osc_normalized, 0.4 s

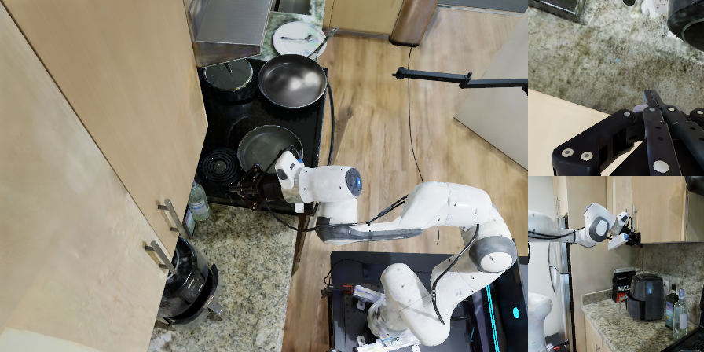R 545 -235 568, 85 -16 -50, 1 96 -29, 0. Camera 448 263 1602, 1 -46 -89, -100 -3 0

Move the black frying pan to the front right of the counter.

[-0.154, -0.218, -0.252, -0.278, 0.313, 0.086, 1.00]
